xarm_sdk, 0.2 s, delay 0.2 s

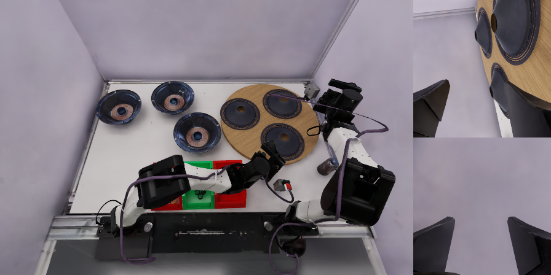R 425 -514 272, 90 -38 -23, 20 -12 97, 70. L 258 -236 137, 60 -74 -29, -19 21 -96, 70. Camera -112 10 856, 51 -1 -86, -1 -100 0
right.set_servo_cartesian([425.5, -513.8, 271.9, 103.5, -1.8, 66.8])
right.set_gripper_position(684)
left.set_servo_cartesian([257.5, -236.0, 137.2, -106.6, -0.8, -140.7])
left.set_gripper_position(685)

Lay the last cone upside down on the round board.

right.set_servo_cartesian([425.4, -513.8, 272.1, 103.3, -1.9, 66.8])
right.set_gripper_position(688)
left.set_servo_cartesian([257.9, -236.4, 133.3, -107.1, -0.7, -140.7])
left.set_gripper_position(684)
